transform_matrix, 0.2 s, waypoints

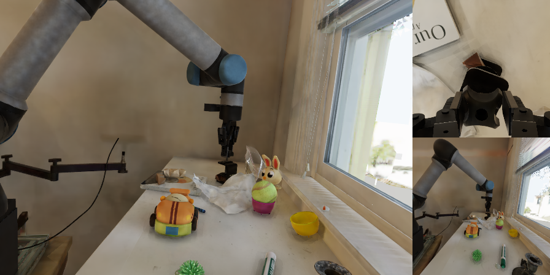R 621 250 111, 1 0 -100, 67 74 1, 33. Camera 327 -557 267, 26 96 -13, 97 -25 9
matrix: -0.741 0.672 0.012 0.621 0.672 0.741 0.005 0.250 -0.006 0.012 -1.000 0.111; gripper: 0.033

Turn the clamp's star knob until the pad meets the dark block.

matrix: -0.282 0.959 -0.001 0.619 0.959 0.282 -0.001 0.248 -0.001 -0.001 -1.000 0.105; gripper: 0.000
